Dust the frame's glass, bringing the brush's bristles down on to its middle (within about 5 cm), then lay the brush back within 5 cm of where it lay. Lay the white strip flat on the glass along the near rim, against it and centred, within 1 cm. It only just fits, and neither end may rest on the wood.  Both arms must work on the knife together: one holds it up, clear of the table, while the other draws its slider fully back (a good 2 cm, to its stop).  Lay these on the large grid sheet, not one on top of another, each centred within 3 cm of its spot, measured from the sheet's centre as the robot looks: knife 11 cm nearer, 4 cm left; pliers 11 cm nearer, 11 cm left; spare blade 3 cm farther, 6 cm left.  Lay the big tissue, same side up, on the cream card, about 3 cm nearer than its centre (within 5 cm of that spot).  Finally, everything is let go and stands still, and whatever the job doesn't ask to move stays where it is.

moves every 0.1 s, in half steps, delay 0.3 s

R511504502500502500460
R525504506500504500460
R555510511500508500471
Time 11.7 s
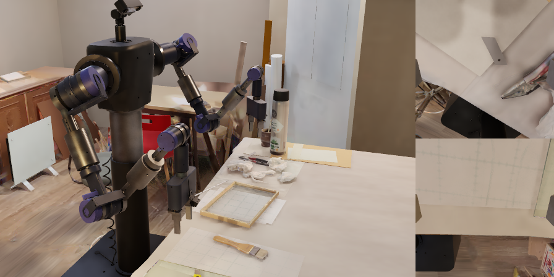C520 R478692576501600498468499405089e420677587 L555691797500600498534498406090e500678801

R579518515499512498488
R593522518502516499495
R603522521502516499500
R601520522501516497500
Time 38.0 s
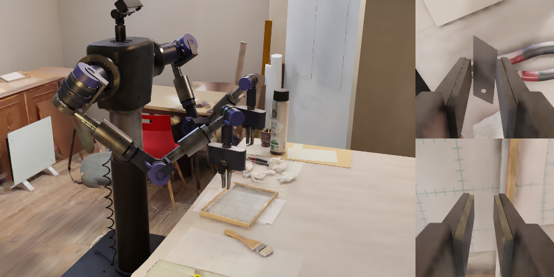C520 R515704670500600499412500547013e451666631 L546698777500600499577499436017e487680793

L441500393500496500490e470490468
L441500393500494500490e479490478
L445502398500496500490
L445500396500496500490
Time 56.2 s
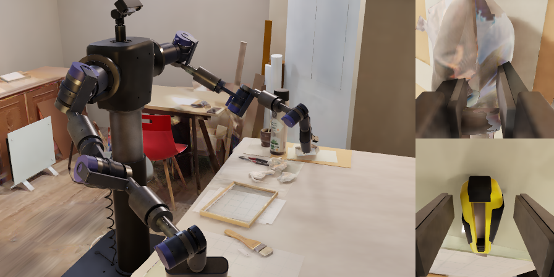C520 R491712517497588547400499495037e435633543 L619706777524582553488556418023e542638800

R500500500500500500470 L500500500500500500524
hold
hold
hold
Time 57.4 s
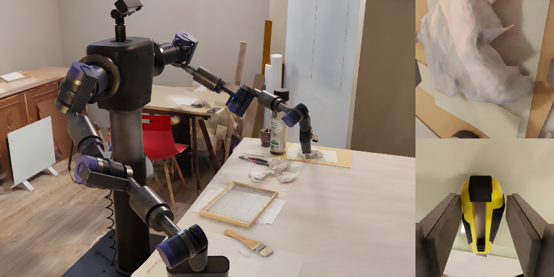C520 R491712517497588547400500495031e435633543 L619705777524581553489557418090e542637800

hold
hold
hold
hold
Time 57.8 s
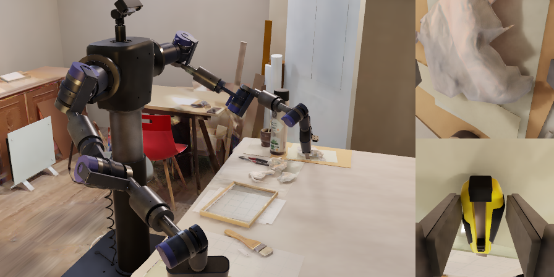C520 R491712517497588547400500495031e435633543 L619705777524581553489557418090e542637800

hold
hold
hold
hold
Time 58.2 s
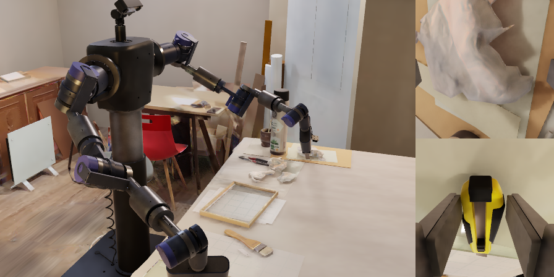C520 R491712517497588547400500495031e435633543 L619705777524581553489557418090e542637800

hold
hold
hold
hold
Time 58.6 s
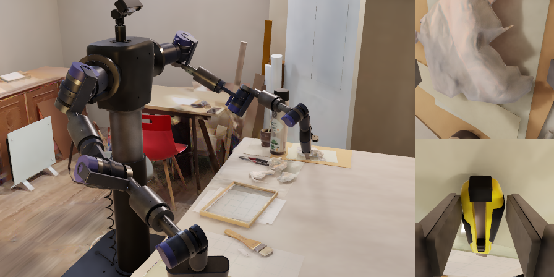C520 R491712517497588547400500495031e434634543 L619705777524581553489557418090e542637800

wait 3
R498484501 L496490489
R500468500 L492478477
R509452533 L481458452
R520440563500502500490 L472440431
R524470591500504500490 L456442416
R533494611 L441448410
R532504620500502500490 L430458410493490498500
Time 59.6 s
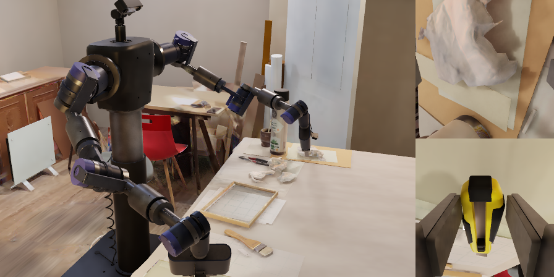C520 R493704522498588547400500496031e432637544 L616698771524581553488557419090e542635795

R533502620500504500490 L423468413488480496500
R533502618500504500490 L422482423483464495500
R535500619500504500490e519550565 L422494434477448495500e473502454
R535500619502504499490e524546570 L426498441475446494500
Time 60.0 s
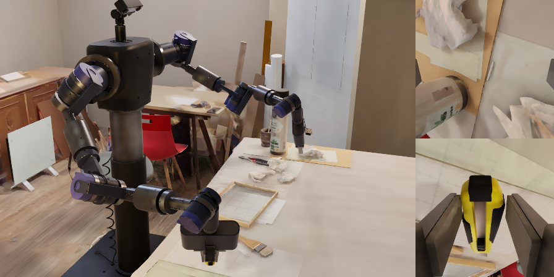C520 R501701545500588547400500500031e428650552 L603688752522582552494555416090e539631784

R538500620502504499490 L430500444474446492500
R537500618500504500490 L431502448475446494500
R537500618499504498490 L432502450475446494500
R536500621499504498490 L433502449475446494500
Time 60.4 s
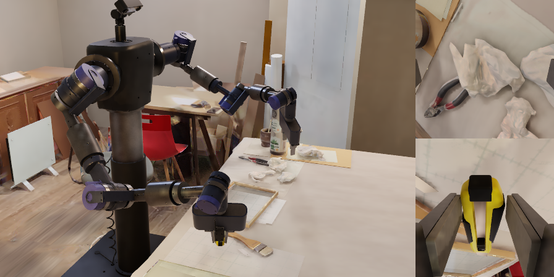C520 R509700571502588547400499504031e432660565 L587686738508590543531538413090e534632776

R535498619500504500490 L434502451473446495500
R537498618502504499490 L433502449474444492500
R536500621502504499490e532516584 L432504450475446494500
R536498621500504500490e531512589 L429502449475448494500
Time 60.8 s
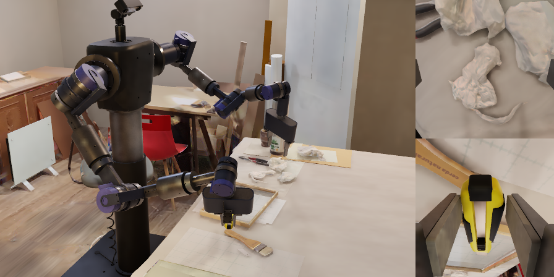C520 R516701596503589546400499509031e437666579 L572686727498597525568519429090e529640775

R538496620500504500490 L428502447475446494500
R537496618500504500490 L444518448482462496500
R535498619500504500490 L459532451489478498500
R536496621501504497490 L477528466495490498500e488510502
